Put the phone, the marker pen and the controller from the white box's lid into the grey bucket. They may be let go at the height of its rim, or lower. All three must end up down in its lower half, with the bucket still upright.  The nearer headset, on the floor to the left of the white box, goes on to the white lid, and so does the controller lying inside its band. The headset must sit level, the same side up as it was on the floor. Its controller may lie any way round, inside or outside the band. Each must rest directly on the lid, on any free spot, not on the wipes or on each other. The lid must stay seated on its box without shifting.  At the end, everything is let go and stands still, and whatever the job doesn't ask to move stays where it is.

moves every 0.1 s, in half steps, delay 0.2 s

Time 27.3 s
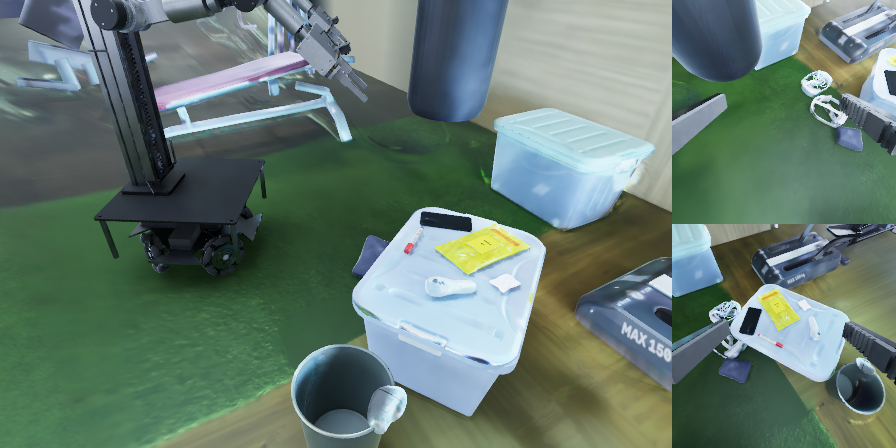C534 R520572490573568497496500400092e393530493 L514583687576565497494502400092e385533698 E500554

B518502516
B518503516
B518503516
B518503516
B519502516
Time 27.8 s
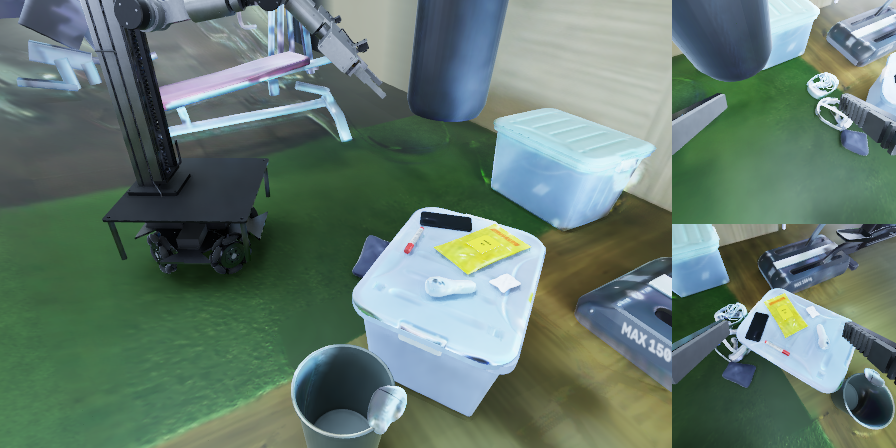C534 R530572497573568500500500400092e403530494 L517583693576565500498502400092e387533700 E500554

B519502516
B519502516
B519503516
B518503516
B518503516
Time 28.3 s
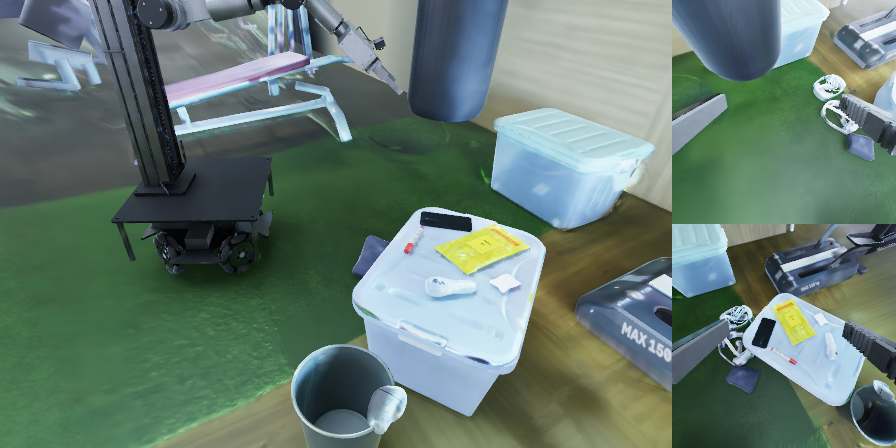C534 R540572505573568503504500400092e414530497 L519583700576565503502502400092e389533701 E500554

B518502516
B518502516
B519502516
B519502516
B519503516
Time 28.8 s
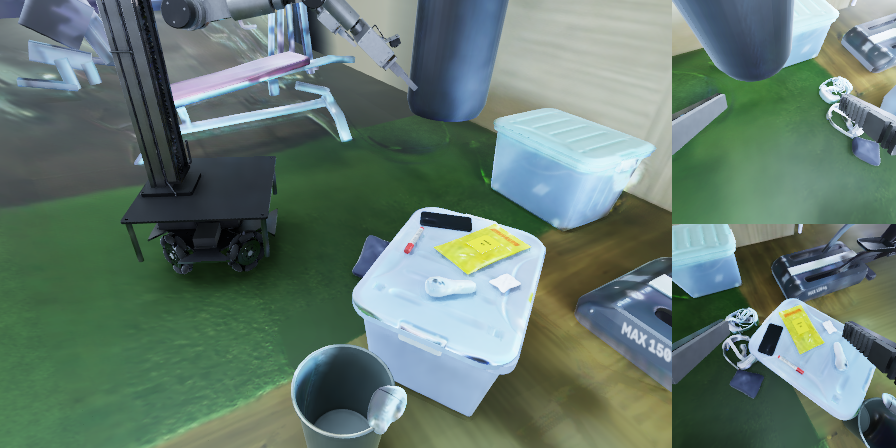C534 R550572513573568506508500400092e424530499 L521583707575565506506502400092e391533703 E500554

B518503516
B518503516
B518502516
B519502516
B519502516
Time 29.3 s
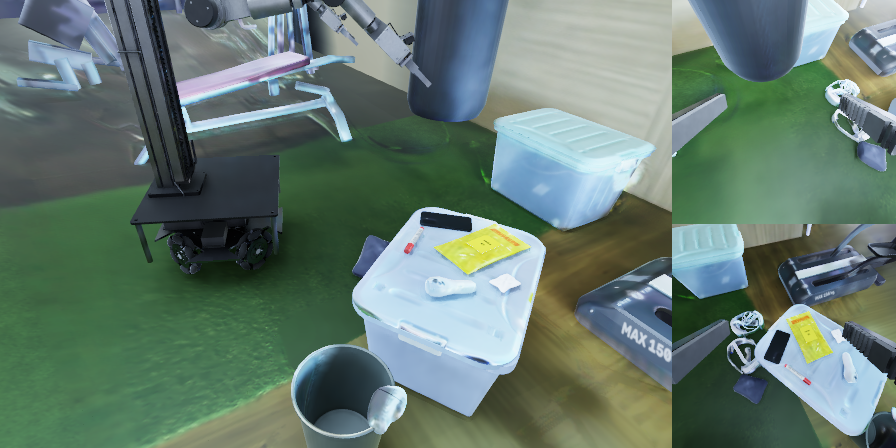C534 R559572521573568509512500401092e434530503 L522583714575565509510502401092e393533704 E500554

B519502516
B519503516
B518503516
B518503516
B518502516
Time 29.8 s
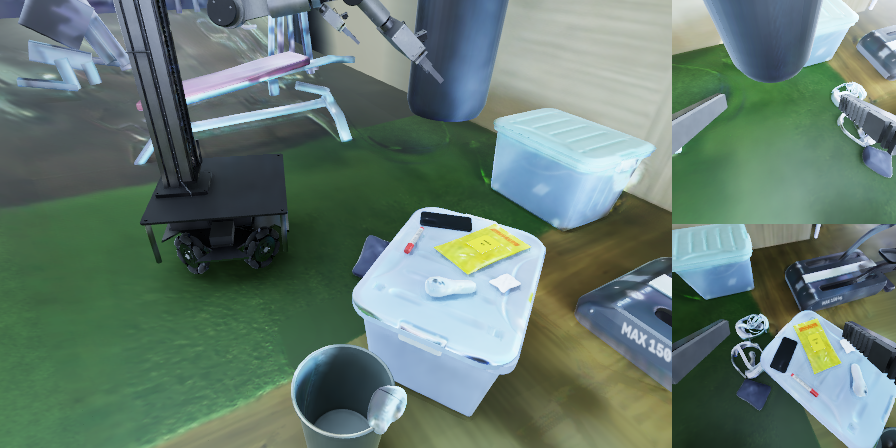C534 R569572529573568512516500401092e443530506 L524583720575565512514502401092e394533706 E500554

B518502516
B519502516
B519502516
B519502516
B519502516
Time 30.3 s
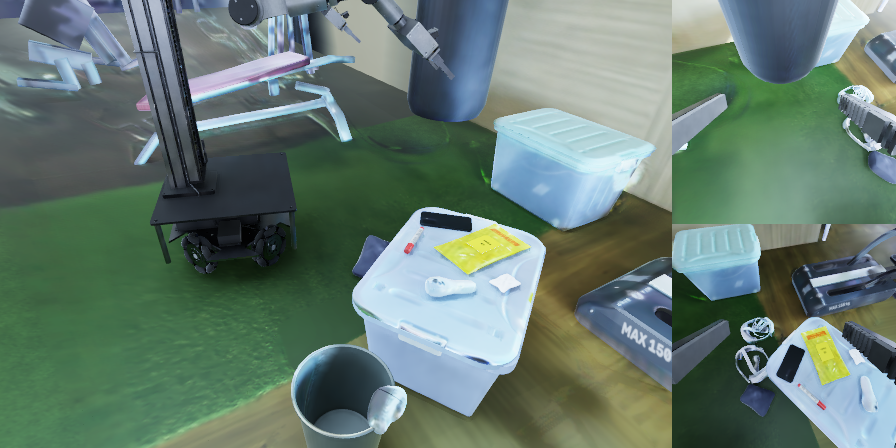C534 R577572538572568515520500402092e453530510 L524583727574565515518502402092e396533708 E500554

B518502516
B518503516
B518503516
B519503515
B519502516
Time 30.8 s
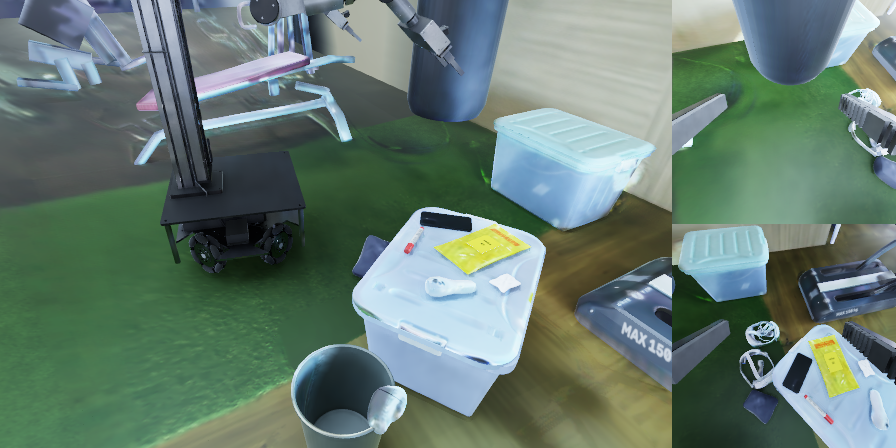C534 R585572547571568518524500403092e463530514 L525583734573566518522502402092e398533710 E500554

B519502516
B519502516
B519502516
B519502516
B519502516
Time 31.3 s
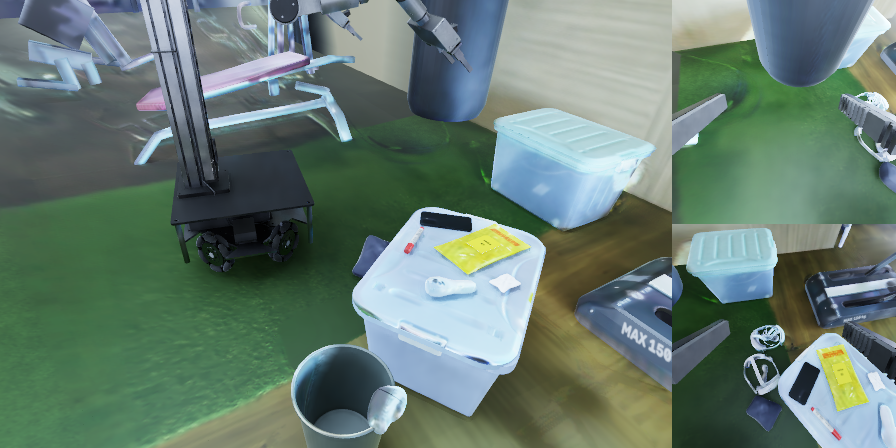C534 R593572557571568520528500404092e472530519 L526583741573566521526502403092e399533712 E500554

B518502516
B518502516
B518502516
B519502516
B519503516
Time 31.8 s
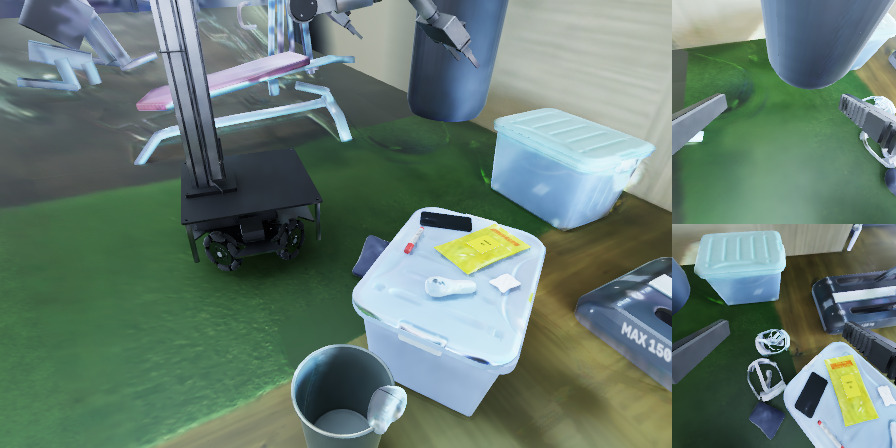C534 R601572567570568523531500405092e481530524 L526583748572566524530502405092e401533713 E500554

B519503516
B519503516
B519502516
B518502516
B518502516
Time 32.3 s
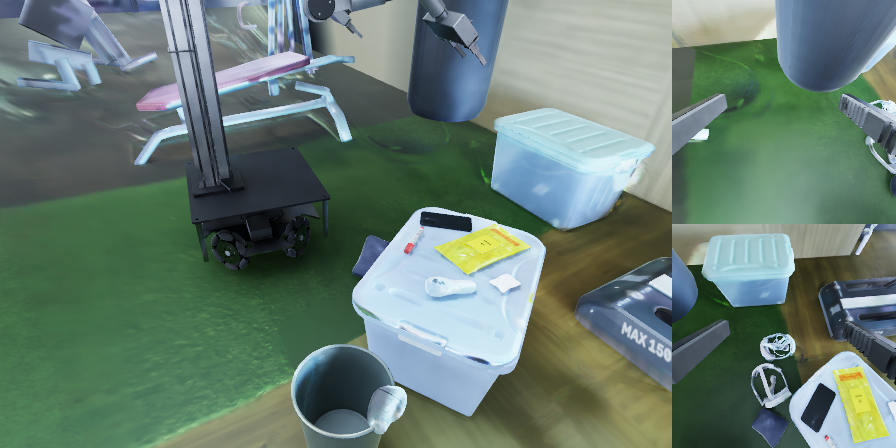C534 R608572577569568526535500406092e490530529 L526583756571566527533502406092e402533716 E500554

B518502516
B519502516
B519502516
B519502516
B519502516
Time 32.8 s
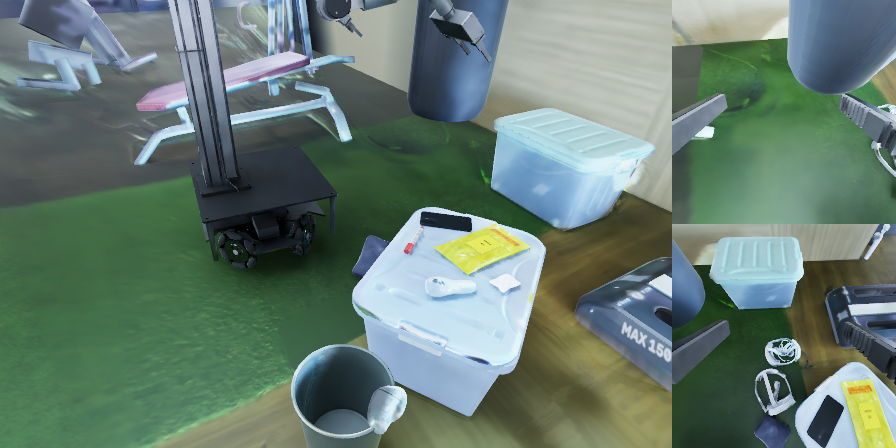C534 R615572588568568529539500408092e499530535 L525583762570566530537502407092e404533718 E500554

B519502516
B514502511
B509501507
hold
hold
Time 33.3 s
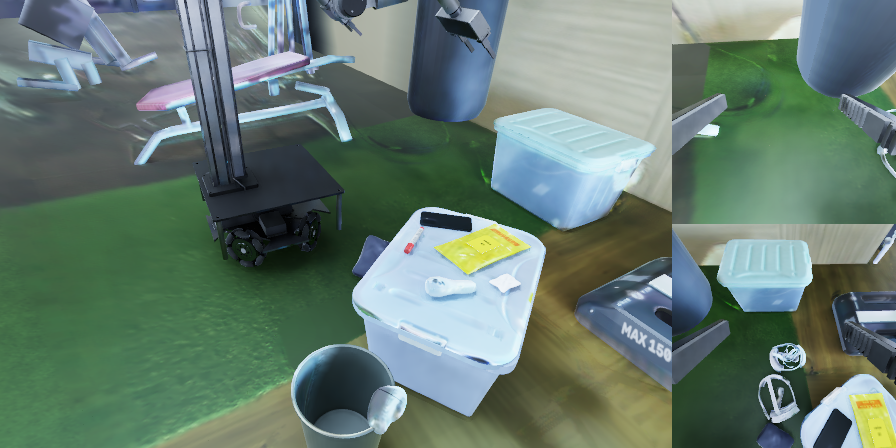C534 R621572598566568531542500409092e507530541 L525583769568566532541502409092e405533720 E500554

hold
hold
R500514500e500514500 L500514500e500514500
R500528500e500528500 L500528500e500528500
R500536500e500534500 L500538500e500534500
R500536500e500534500 L500536500e500534500
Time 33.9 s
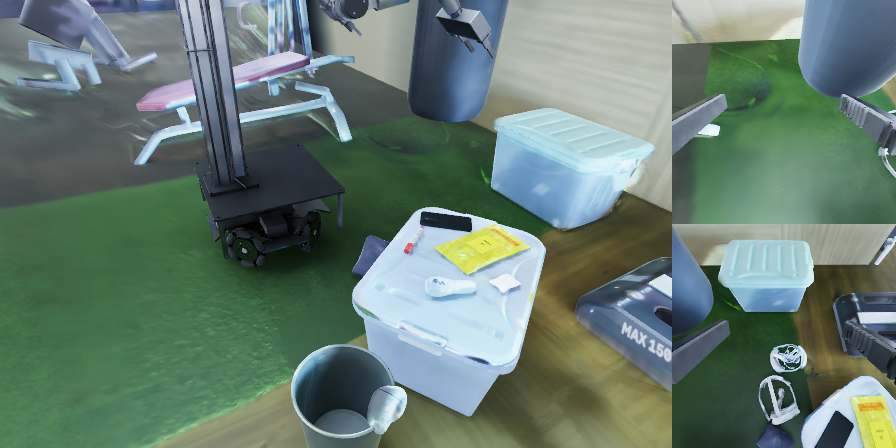C534 R621572599566568532543500410092e508531541 L525584770568565533541502409092e405534720 E500554

R500536500e500536500 L500536500e500536500
R500536500e500536500 L500536500e500536500
R500536500e500536500 L500536500e500536500
R500536500e500536500 L500536500e500536500
R500536500e500536500 L500536500e500536500
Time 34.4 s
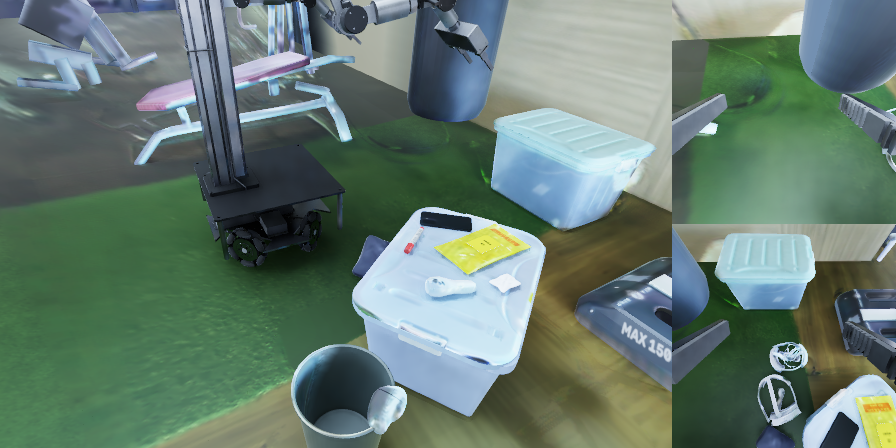C534 R621582599566568532543500410092e508541541 L525594770568566532541503409092e405543720 E500554

R500536500e500536500 L500536500e500536500
R500538500e500536500 L500536500e500536500
R500538500e500536500 L500536500e500536500
R500536500e500536500 L500538500e500536500
R500536500e500538500 L500538500e500538500
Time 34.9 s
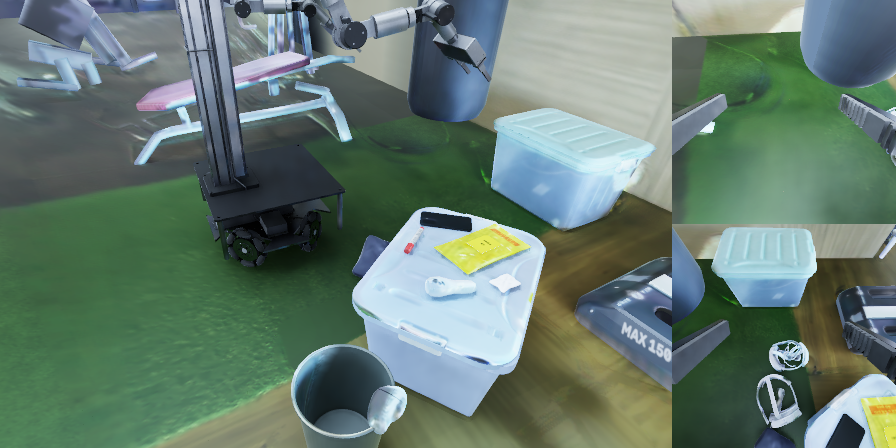C534 R621591599566568532543500410092e508549541 L525602770568566532541503409092e405552720 E500554

R500536500e500538500 L500536500e500538500
R500538500e500536500 L500536500e500536500
R500536500e500536500 L500536500e500536500
R500536500e500536500 L500536500e500536500
R500536500e500536500 L500538500e500536500
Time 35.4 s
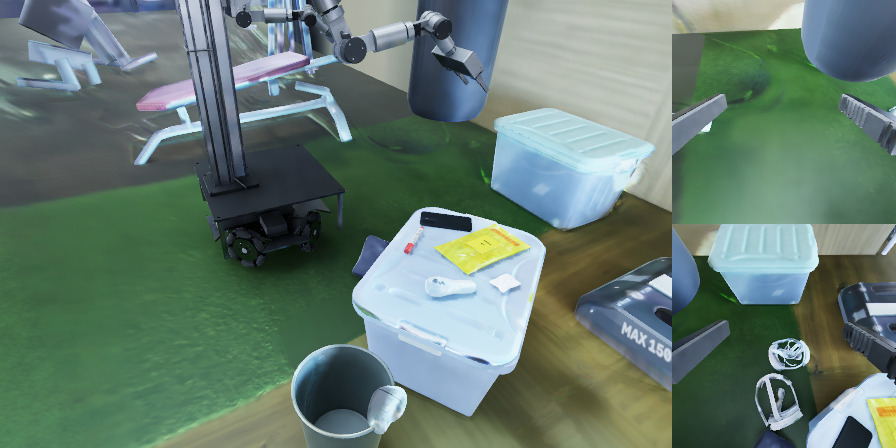C534 R621598599566568532543500410092e508557541 L525610770568565532541502409092e405560720 E500554

R500536500e500536500 L500536500e500536500
R500536500e500536500 L500536500e500536500
R500536500e500536500 L500538500e500536500
R500538500e500538500 L500536500e500538500
R500538500e500538500 L500536500e500538500
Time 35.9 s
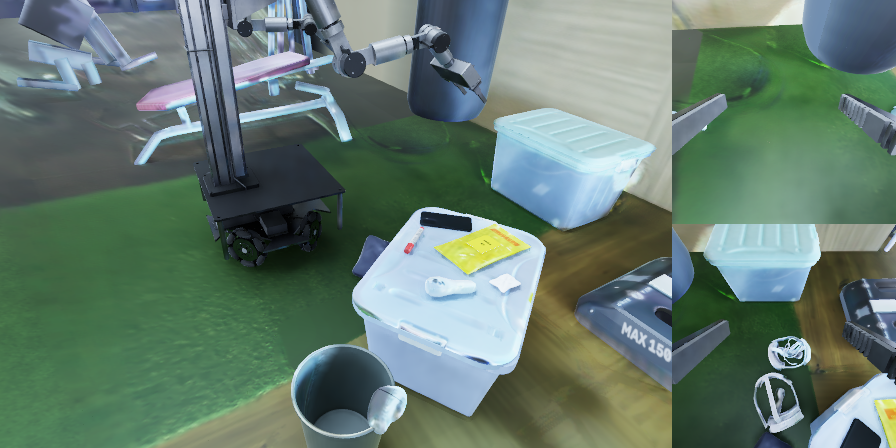C534 R621608599566568532543500410092e508567541 L525620770568566532541503409092e405570720 E500554

R500536500e500536500 L500536500e500536500
R500536500e500536500 L500536500e500536500
R500536500e500536500 L500538500e500536500
R500536500e500536500 L500538500e500536500
R500536500e500536500 L500536500e500536500
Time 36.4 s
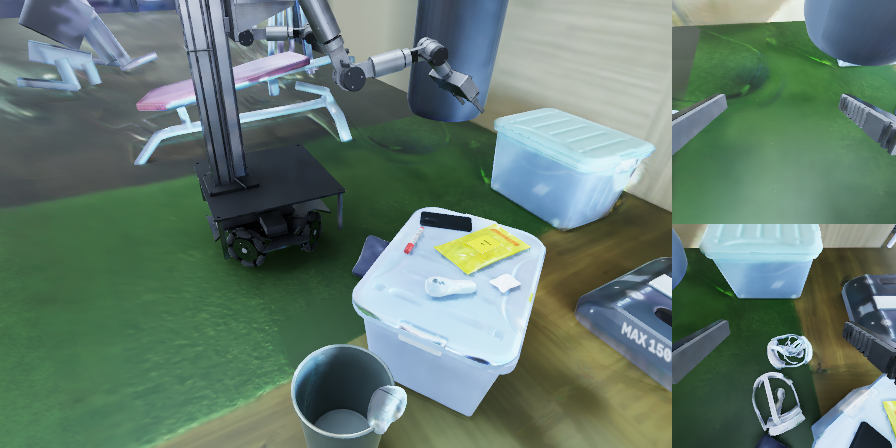C534 R621617599566568532543500410092e508576541 L525629770568565532541502409092e405578720 E500554

R500536500e500536500 L500536500e500536500
R500536500e500536500 L500536500e500536500
R500538500e500538500 L500536500e500536500
R500536500e500538500 L500536500e500538500
R500536500e500536500 L500536500e500536500
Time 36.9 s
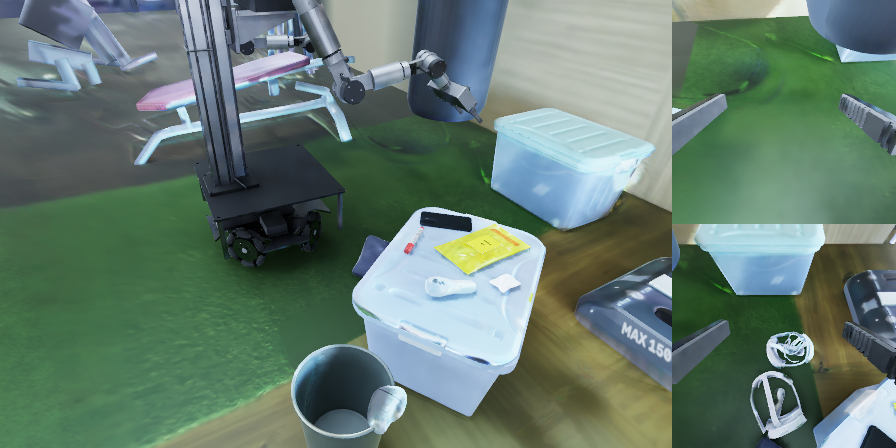C534 R621625599566568532543500410092e508583541 L525637770568566532541503409092e405586720 E500554

R500538500e500536500 L500536500e500536500
R500536500e500536500 L500536500e500536500
R500536500e500536500 L500538500e500536500
R500536500e500536500 L500538500e500536500
R500536500e500538500 L500536500e500538500
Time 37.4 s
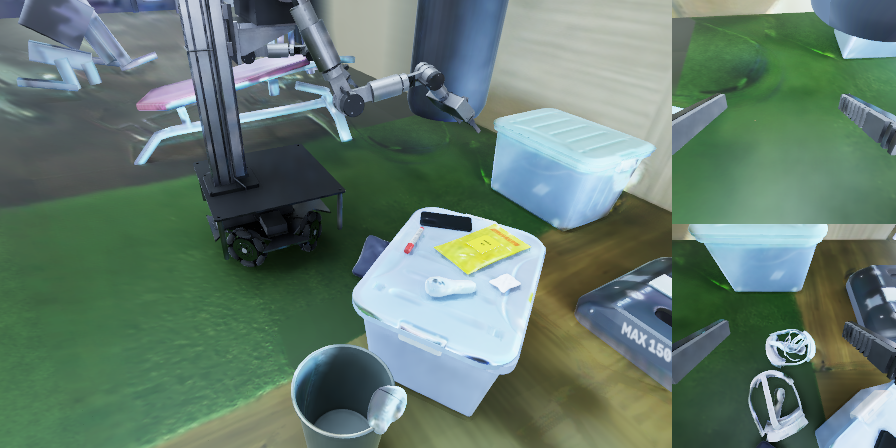C534 R621634599566568532543500410092e508593541 L525646770568566532541502409092e405596720 E500554

R500536500e500538500 L500536500e500538500
R500538500e500536500 L500536500e500536500
R500538500e500536500 L500536500e500536500
R500536500e500536500 L500536500e500536500
R500536500e500536500 L500536500e502536501
